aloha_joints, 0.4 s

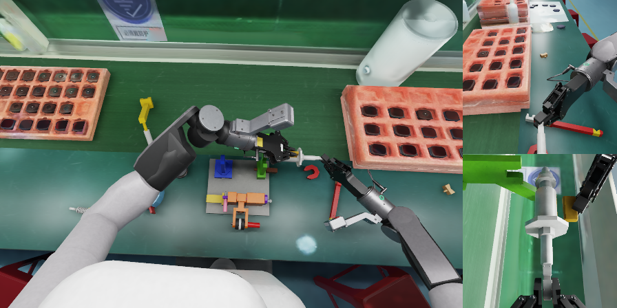R joints -34 63 -2 -89 -58 -35 -46, 371 -292 173, 71 70 0, 0 -1 100, 10. L joints -36 10 48 -94 -9 43 -53, 372 -187 216, -1 -85 -53, -100 0 1, 7. Camera 142 -32 841, 33 1 -94, 4 -100 0
[-0.621, 0.179, 0.833, -1.642, -0.151, 0.742, -0.932, 0.10, -0.597, 1.092, -0.026, -1.555, -1.021, -0.603, -0.804, 0.14]

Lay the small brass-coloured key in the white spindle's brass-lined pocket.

[-0.610, 0.182, 0.837, -1.630, -0.147, 0.722, -0.929, 0.00, -0.597, 1.092, -0.026, -1.555, -1.021, -0.603, -0.804, 0.00]
